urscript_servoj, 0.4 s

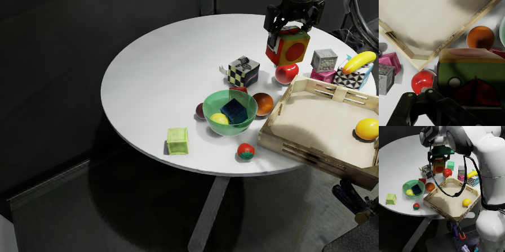R joints 23 22 -22 -113 14 134 7, 613 34 208, 1 3 -100, 21 98 3, 80. Camera 137 531 561, 65 -26 -71, -44 -90 -8
servoj([0.4038, 0.3796, -0.3770, -1.9714, 0.2389, 2.3454, 0.1141])
rq_move(23)

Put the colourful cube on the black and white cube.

servoj([0.2552, 0.8327, -0.2486, -1.2692, 0.2181, 2.0994, -0.2369])
rq_move(140)
